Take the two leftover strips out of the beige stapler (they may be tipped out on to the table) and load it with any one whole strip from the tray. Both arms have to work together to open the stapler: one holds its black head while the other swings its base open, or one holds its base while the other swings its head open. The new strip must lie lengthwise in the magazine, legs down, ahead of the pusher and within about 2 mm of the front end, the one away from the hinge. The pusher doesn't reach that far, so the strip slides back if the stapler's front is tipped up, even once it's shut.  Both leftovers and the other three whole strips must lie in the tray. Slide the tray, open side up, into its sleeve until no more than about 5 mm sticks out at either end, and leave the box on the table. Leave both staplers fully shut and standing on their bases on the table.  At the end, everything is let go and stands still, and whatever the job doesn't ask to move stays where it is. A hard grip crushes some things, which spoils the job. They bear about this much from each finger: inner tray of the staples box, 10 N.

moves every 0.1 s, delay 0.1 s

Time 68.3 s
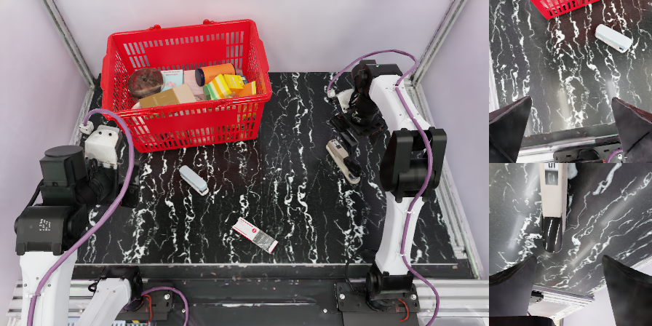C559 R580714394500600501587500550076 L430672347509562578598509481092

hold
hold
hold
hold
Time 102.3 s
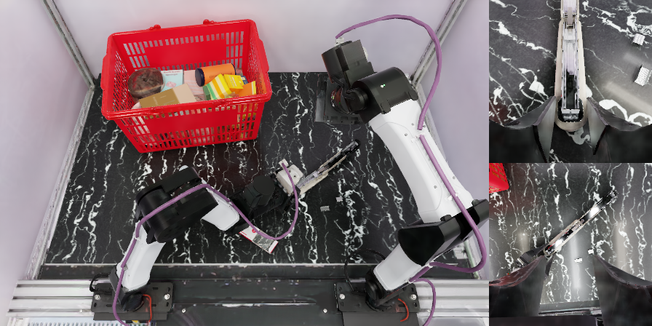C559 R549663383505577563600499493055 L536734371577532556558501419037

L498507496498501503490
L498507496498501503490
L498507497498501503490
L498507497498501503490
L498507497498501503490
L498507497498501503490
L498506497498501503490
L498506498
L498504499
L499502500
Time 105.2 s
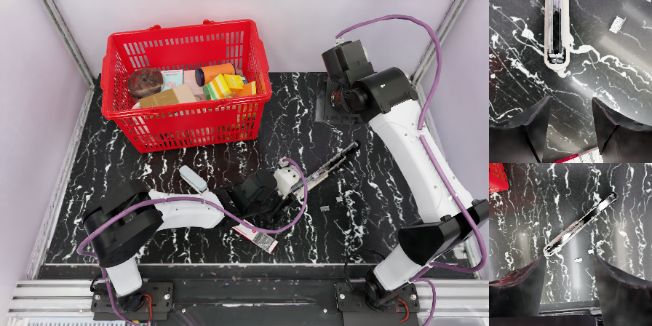C559 R549663383505577563600499493055 L524726355564564543559496419048

L491476489489487512500
L492475489490488511500
L492476489490488512500
L491481488490488513500
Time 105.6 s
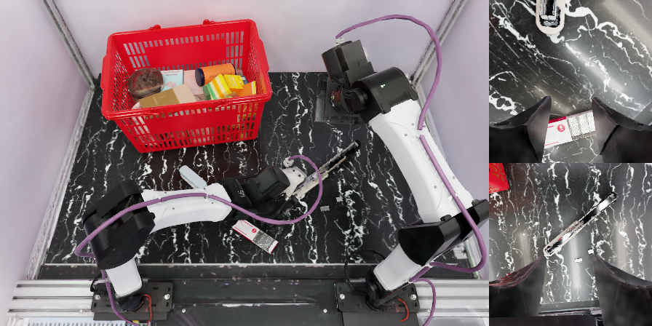C559 R549663383505577563600499493055 L519724348547581534565494424048

L491487487489488514500
L491492486488488515500
L491496486488489516500
L493497487488490515500
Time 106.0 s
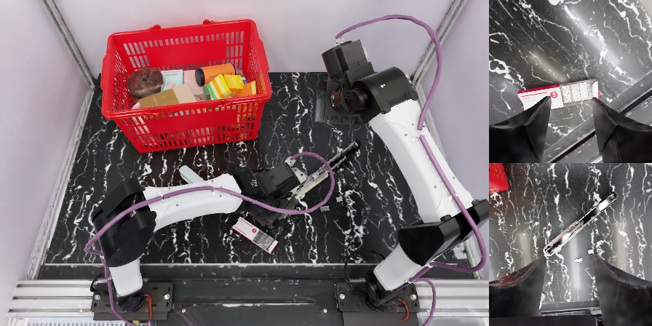C559 R549663383505577563600499493055 L514721342529593523572495431048

L499496493493492509500
L502499496493493508500
L505501499493493507500
L510501502495494506500
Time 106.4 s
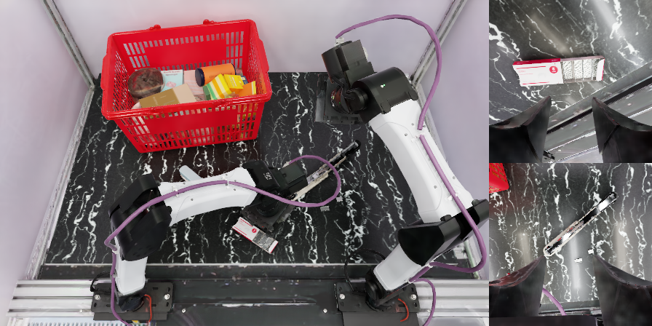C559 R549663383505577563600499493055 L510722337512599511577498436048

L511503505496494504500
L509504507497495504500
L511504509498495503500
L512505511498495503500
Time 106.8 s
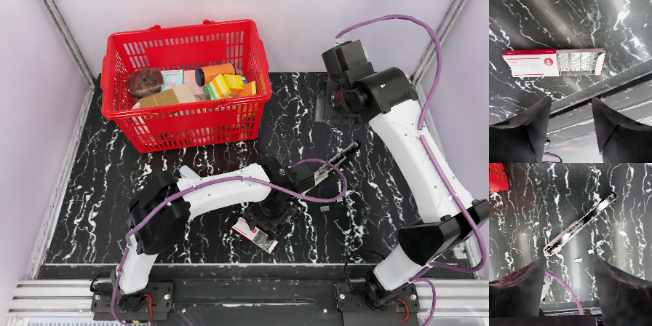C559 R549663383505577563600499493055 L510724334501600501579500438048

L511504512499495501500
L510501512501496499500
L510499513504497497500
L512497513505498496500
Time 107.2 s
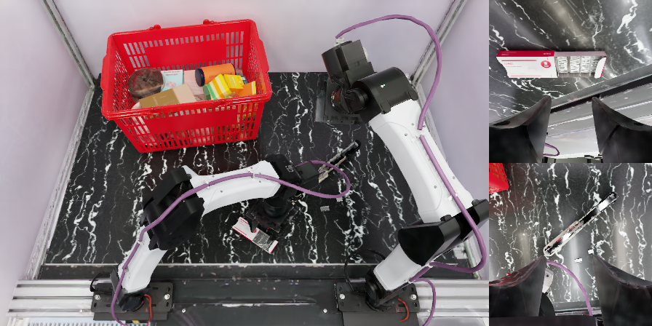C559 R549663383505577563600499493055 L510726334495600495580501440048

L514497514506498495500
L515497514506498494500
L513499513506498495500
L510501511505499496500
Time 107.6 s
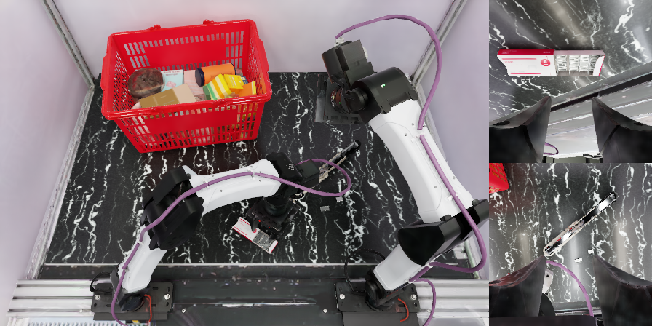C559 R549663383505577563600499493055 L511725334496600495581501441048

L508501509504499497500
L505501507503500498500
L502501505
L500501503
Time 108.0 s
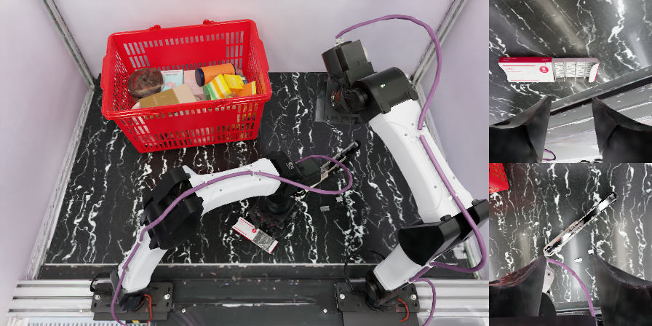C559 R549663383505577563600499493055 L513725336499600498581500442048

hold
hold
hold
hold
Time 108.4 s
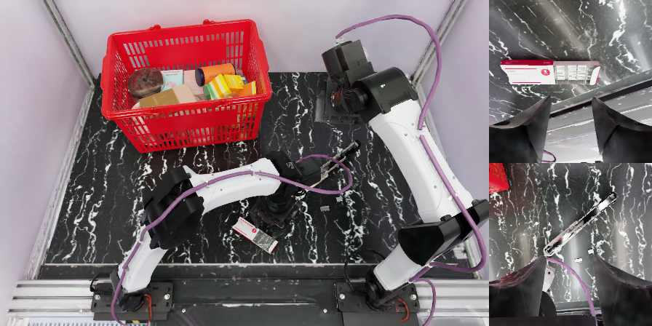C559 R549663383505577563600499493055 L513725337499600499582500442048

hold
L502506497502500496495
L504512496504499492495
L503512495504499492495
L502507495503499494495
L506499499503499495495
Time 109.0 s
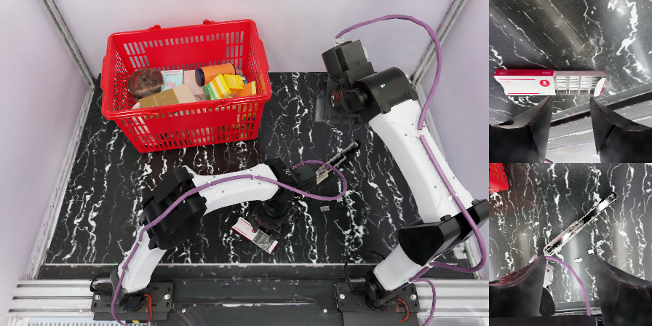C559 R549663383505577563600499493055 L512731336500600499582500443043

L505497499502500496495
L501497497501500498495
L499499495500500499495
L497502495500500500495
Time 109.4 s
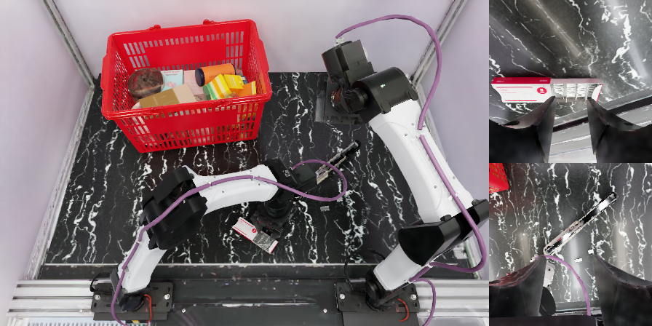C559 R549663383505577563600499493055 L513732337502600501582499443036

L497505494499500501495
L495507494499500502495
L495507493499500502495
L495507493499500502495
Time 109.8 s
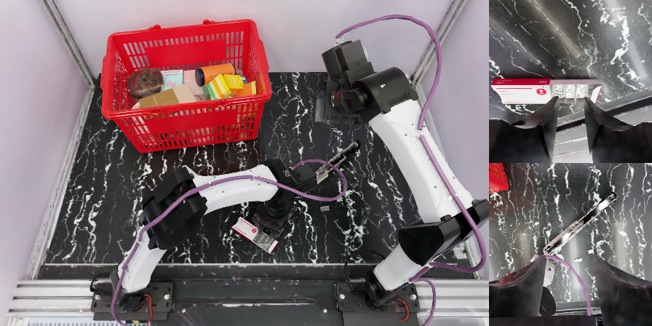C559 R549663383505577563600499493055 L514732337503600501582498443029

L495507493499500503495
L494506493499500503495
L494506493499500503495
L495506493499500502495
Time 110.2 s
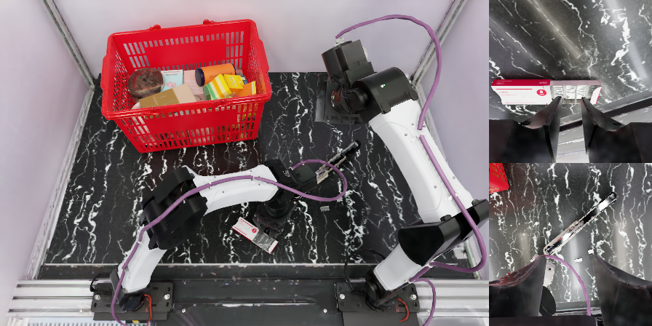C559 R549663383505577563600499493055 L514733337502600501582499443023

L497504494499500502495
L499501497499500500495
L501499500500500499495
L501499501500500499495
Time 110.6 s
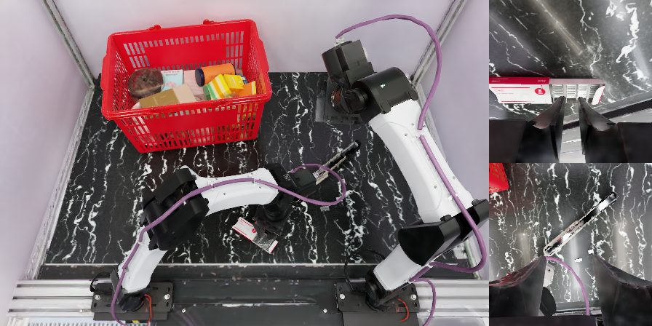C559 R549663383505577563600499493055 L512734336500600500582500443016

L501499501500500500495
L500499500500500500495
L500499500500500500495
L500499500500500500495
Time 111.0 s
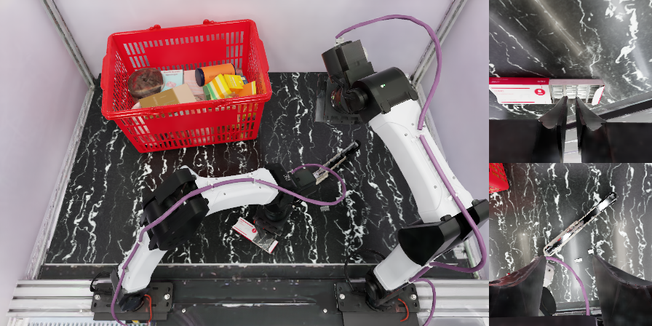C559 R549663383505577563600499493055 L512734336501600501582500443009

L500499500500500500495
hold
hold
hold
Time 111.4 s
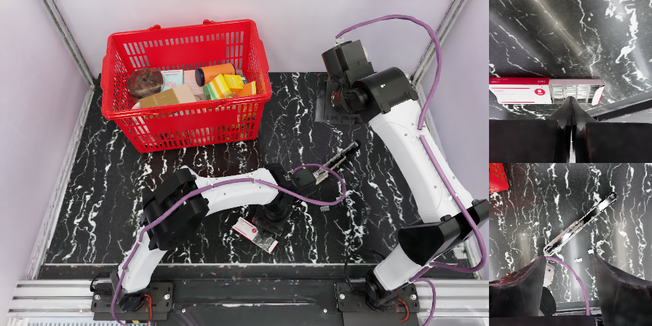C559 R549663383505577563600499493055 L512734336500600500582500443000

L499502500
L499505500499500501500
L499505500
L498508499498500502500
L497510499498500503500
L497508499
L498507499
L498506499
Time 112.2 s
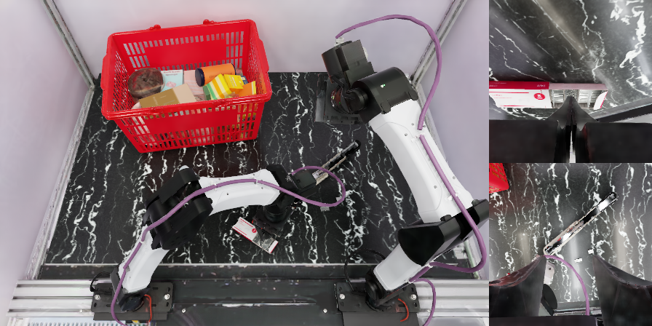C559 R549663383505577563600499493055 L512736335498600499582501443000

L498506499499500502500
L498507499
L497508499
L497508499498500502500
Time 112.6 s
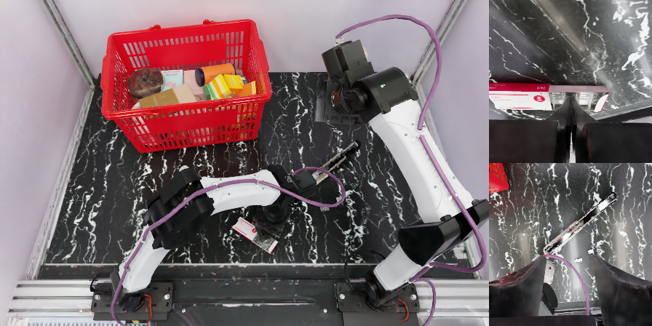C559 R549663383505577563600499493055 L512737335498600499582501443000

L500500500500500500500
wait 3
R500500500500500500494 L500500500500500500508
R500500499500500500494 L500500500500500500508
R500500500500500500488 L500500500500500500508
R500500500500500500492 L500500500500500500507
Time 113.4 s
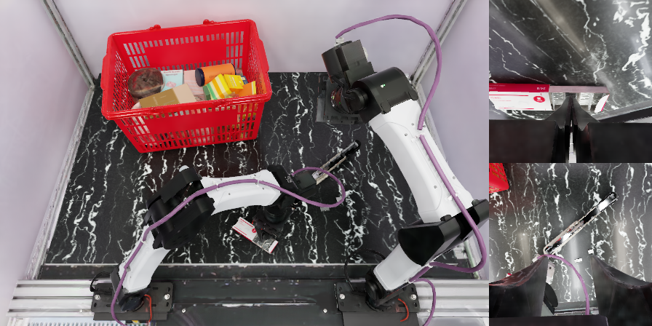C559 R549663383505577563600499493049 L512737335497600499582501443001

R500500500500500500494 L500500500500500500507
L500500500500500500507
L500500500500500500507
L500500500500500500507
L500500500500500500507
L500500500500500500507
L502493501501500498507
L504486502502500496507
R496504496504493503500 L504473502502500496507
R492507493507486506500 L504460502502500496507
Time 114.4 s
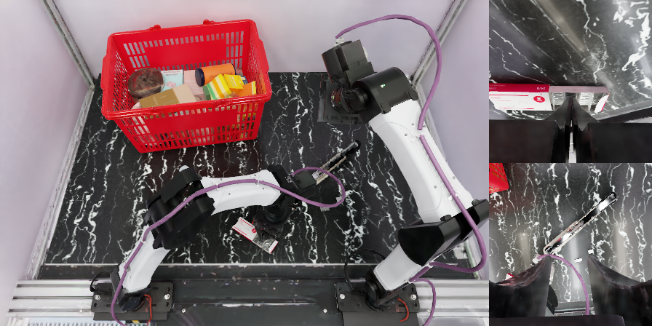C559 R549663383505577563600499493043 L512737335497600499582501443001

R489509489510479509500 L503448505505503491507
R485503490513476512500 L503440508507505486507
R481499495516474513500 L499444510510508481507
R478501497516472513500 L495455512511511479507
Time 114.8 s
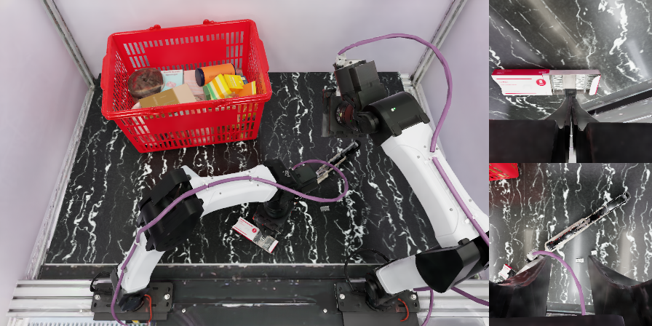C559 R549668377490574567599506508043 L513727336505600503581498442001

R476504498516471513500 L492470512512513479507
R476504497516471513500 L498477517512514477507
R475503496516470513500 L504478519513514474507
R474500494517469513500 L509475520514515472507
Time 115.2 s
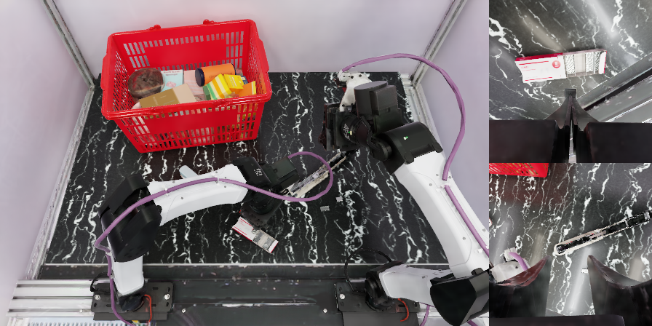C559 R546671374468564569594514530043 L507720338520597510575492434001

R474500494517469513500 L511472519515516470507
R475501492517469513500 L512470519516516469507
R475501490517469513500 L513469519516517469507
R475500488517468513500 L513468519516517469507
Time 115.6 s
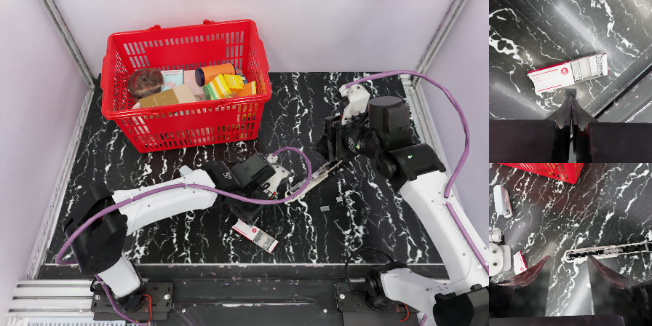C559 R543674372445552566582520553043 L505716341541590517565484426001

R475500487517468513500 L514467519516517469507
R476499486518468513500 L514467517517517469507
R477501484518468513500 L513465516517518469507
R478501482518468514500 L513463516518518469507
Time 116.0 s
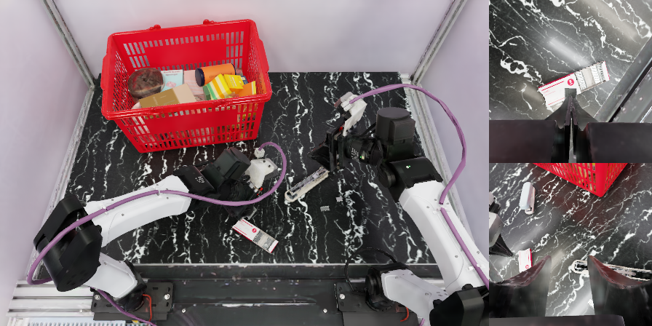C559 R538677369426538555565521573043 L504713345561577520553479418001

R479500481518468514500 L512461516519518469507
R480501480518468513500 L512461515519519469507
R480502480517468513500 L511460513520519469507
R481506479516468513500 L510459512520519468507
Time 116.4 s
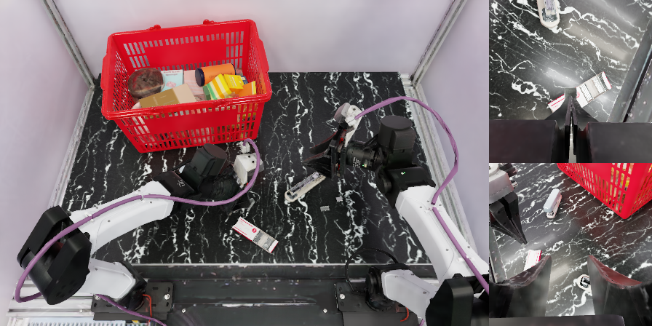C559 R534679366410522539542516589043 L503709350578559520540478411001

R480508478515469513500 L509458511521519468507
R479510478516469513500 L508456510522520468507
R472511479514473511500 L507454509523520468507
R466511480512477509500 L506455508523520469507
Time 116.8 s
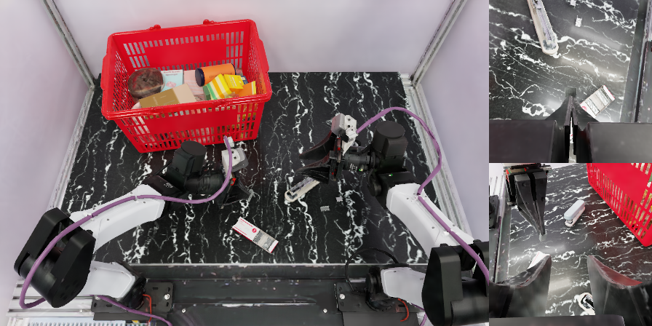C559 R529683363402508517518509598043 L503704354591537516525480405001

R472505482510483506500 L505465503519516477507
R475504486507489504500 L504468501517515479507
R479505491505494503500 L502469499516514480507
R479510492501496501500 L500472501515513481507
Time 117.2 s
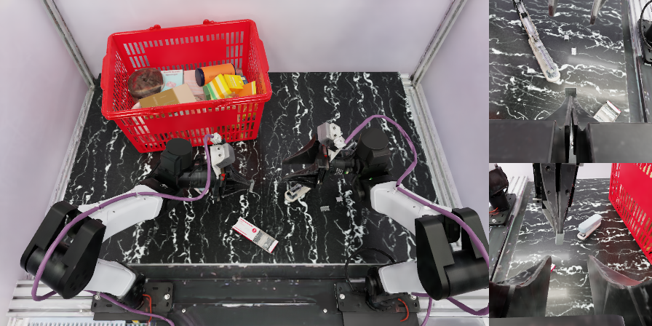C559 R521685360400501502502499600043 L503698357598516510512489401001

R484513493 L499478500512511485507
R488513496497500500500 L500480496510509489507
R489512497497501500500 L500482494509507493507
R488514497496501499500 L499487494507505495507
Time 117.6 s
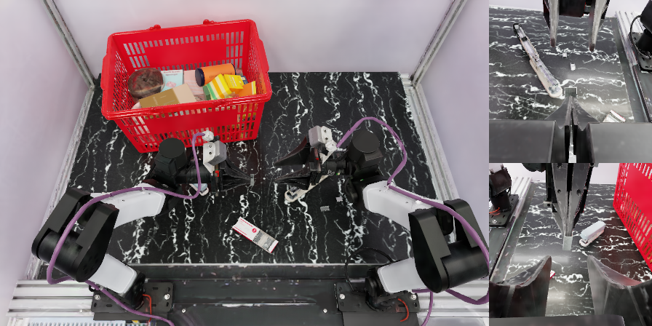C559 R516686359400500499499496600043 L504694359600504504504494400001

R489515495496500499500 L498491496505503497507
R491514496496501499500 L498493497504503497507
R491514497496501499500 L498494498503502498507
R490514497496501499500 L498496498502501499507
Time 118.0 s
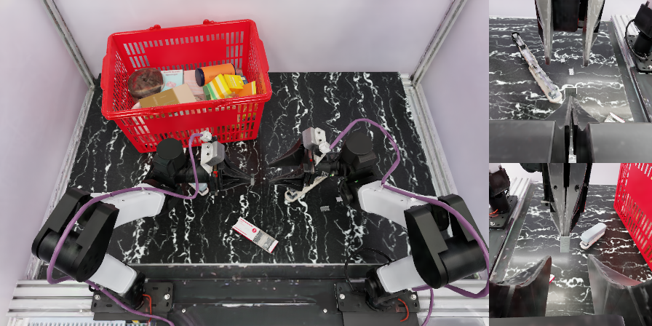C559 R512687359400499499499497600043 L504692358600501501501497400001

R493513496496500499500 L499498499501501500507
R495512497497500499500 L500500499501500500507
R498510497497500499500 L500499500501500500507
R499510496497500499500 L500499501501499500507
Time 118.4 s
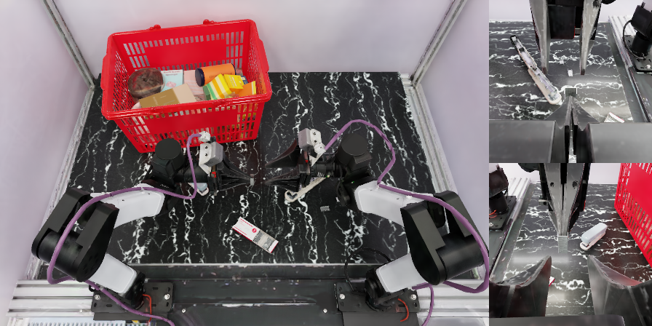C559 R511688359400500499500497600043 L503692357600501500500498400001

R499509496497500499500 L500499501501499500507
R499509495497499499500 L500499501500499500507
R499509496497499499500 L500499501500499500507
R499507496 L500499501500499500507
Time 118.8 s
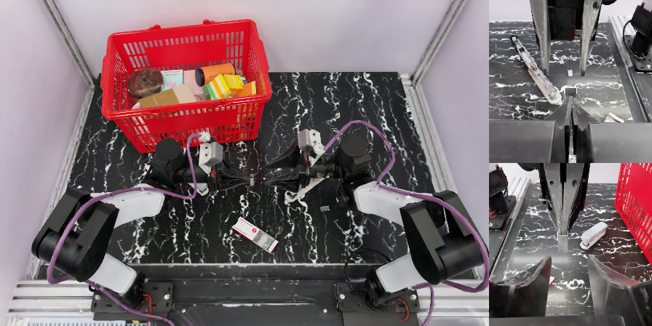C559 R510689359400500500500498600043 L503692357600501500500498400001

R500504498 L500499501500499500507
L500499501500499500507
L500500500500500500507
L500501500500500500507
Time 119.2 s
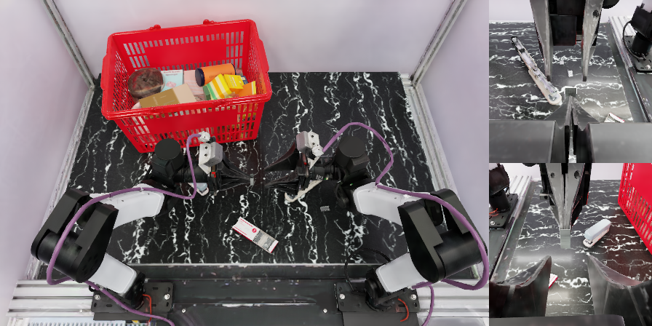C559 R510690358400500499499500600043 L503691357600500500500499400001

L500501500500500500507
L500501500500500500507
R495499498 L500501500500500500507
R490499497 L500501500500500500507
R490499497 L500501500500500500507
R490499499 L500501500500500500507
R491498501 L500500500500500500507
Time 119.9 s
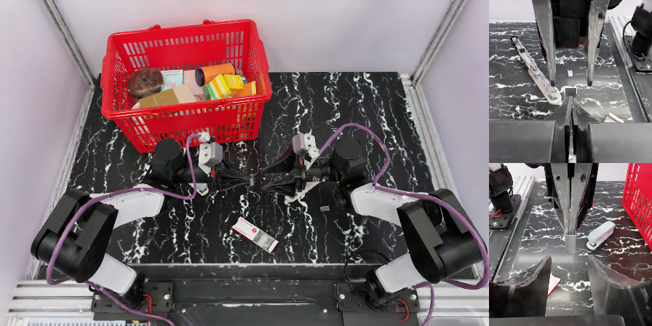C559 R508690356400500498498500600043 L503691357600500500500499400001

R491498502 L500500501500500500507
R490498502 L500500501500500500507
R491498504 L500500501500500500507
R490498505 L500500501500500500507
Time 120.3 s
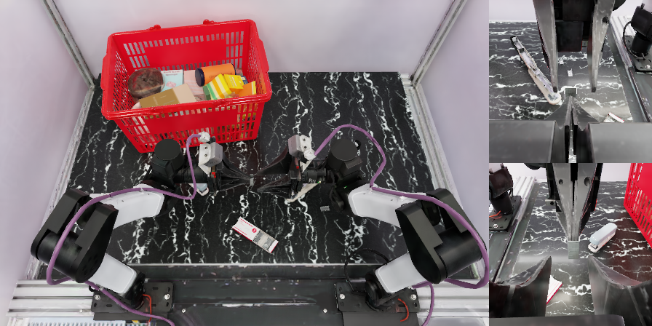C559 R506691355400501498498501600043 L503692357600500500500499400001

R490496505 L500500501500500500507
R492494506 L500500500500500500507
R495492507 L500500501500500500507
R497491507502502501500 L500500500500500500507
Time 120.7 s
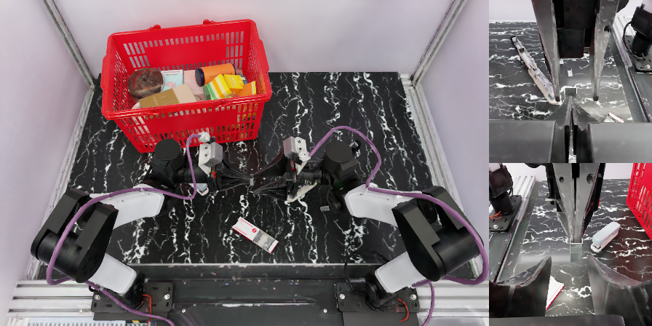C559 R504692355400501498498502600043 L503692357600500500500499400001

R497491507502501501500 L500500500500500500507
R497491507 L500500501500500500507
R497491506 L500500501500500500507
R497493505 L500500500500500500507
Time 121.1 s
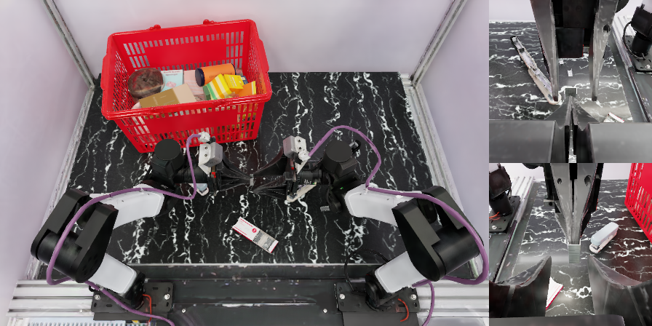C559 R503691356400501499499501600043 L503692357600500500500499400001

R498497503 L501500500500500500507
L501500500500500500507
L501500500500500500507
L501500500500500500507
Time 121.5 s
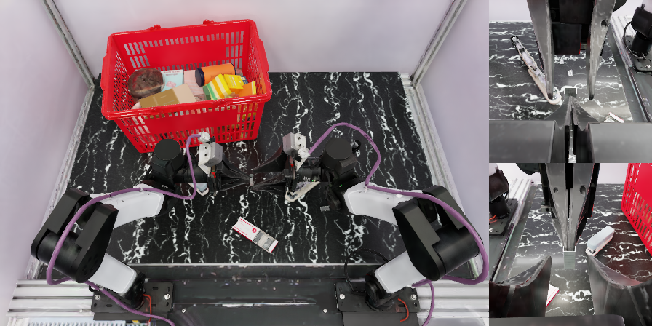C559 R503690357400500499499500600043 L503692357600500500500499400001

L501500500500500500507
L501500500500500500507
L501500500500500500507
R500500500500500500495 L500500500500500500507
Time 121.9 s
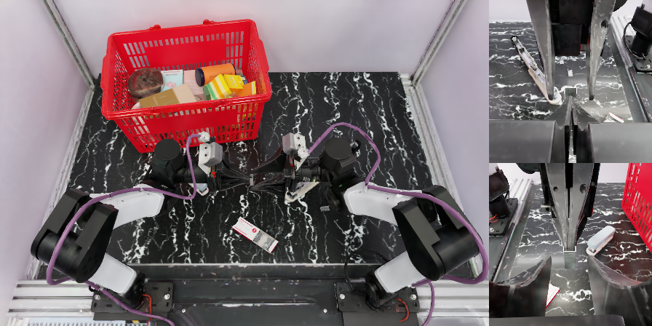C559 R503690357400501499499500600043 L503692357600500500500499400001

R500500500501500500495 L500500501500500500507
R500500500501500500494 L500500501500500500507
R500500500501500500494 L500500500500500500507
R500499500501500500495 L501500500500500500507
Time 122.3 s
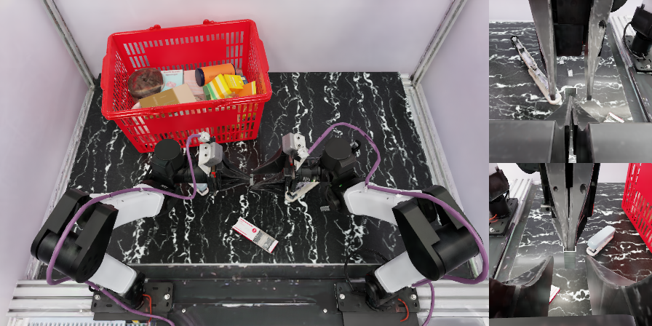C559 R503690357400501499499500600037 L503692357600500500500499400001

R500500500500500500494 L500500500500500500507
R500500500500500500494 L500500500500500500507
R500499500500500500494 L500500501500500500507
R500499500501500500494 L500500500500500500507
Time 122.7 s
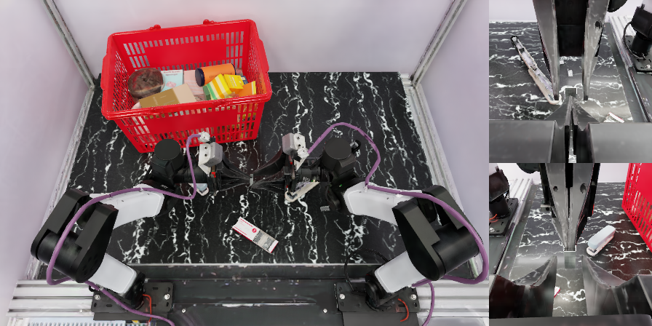C559 R503690357400501499499501600029 L503692357600500500500499400001

R500499500501500500494 L500500500500500500507
R501499500501500501494 L500499500500500500507
R501499500501500501494 L500499500500500500507
R501499500501500501494 L500499500500500500507
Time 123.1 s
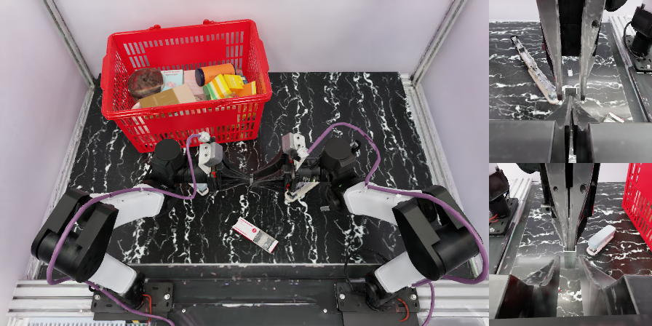C559 R503690357400501499499501600022 L503692357600500500500499400001

R500499500501500501494 L500499500500500500507
R501500500501500500494 L500499500500500500507
R501500500500500500494 L500499500500500500507
R501501500500500500494 L500499500500500500507
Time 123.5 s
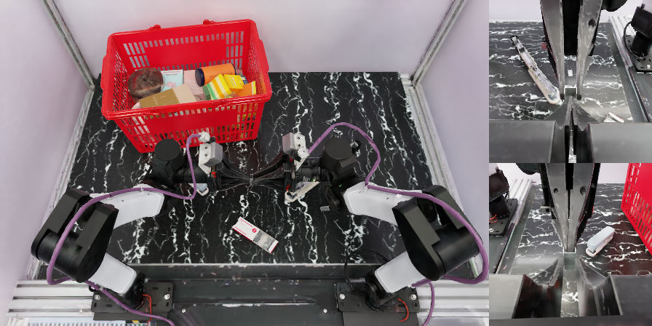C559 R503690357400500499499500600014 L503692357600500500500499400001

R500501499500500500495 L500499500500500500507
R500501498500500500495 L500499500500500500507
R500501499500500500495 L500499500500500500507
R501501499500500500507 L500499500500500500507
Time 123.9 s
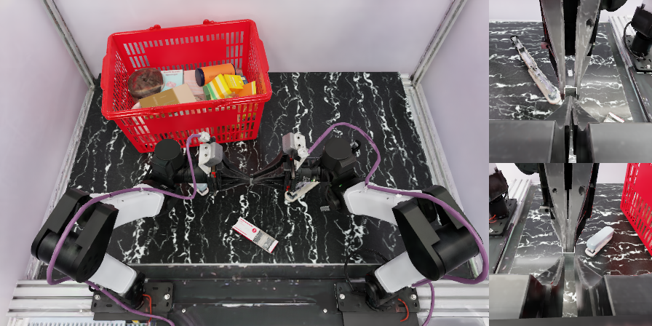C559 R503690357400500499499500600012 L503692357600500500500499400001

L500499500500500500507
L500500500500500500507
L500499500500500500507
L500499500500500500507
L500500500500500500496
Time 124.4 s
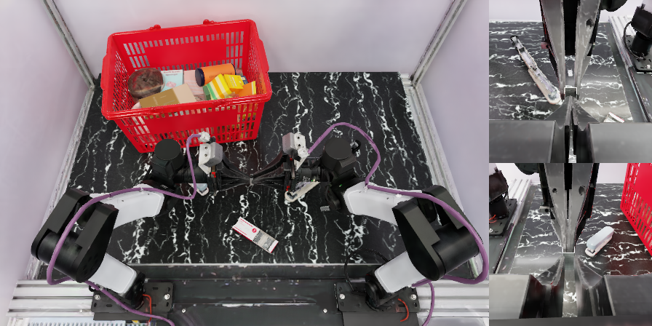C559 R503690357400500499499500600012 L503692357600500500500499400001

hold
hold
hold
hold
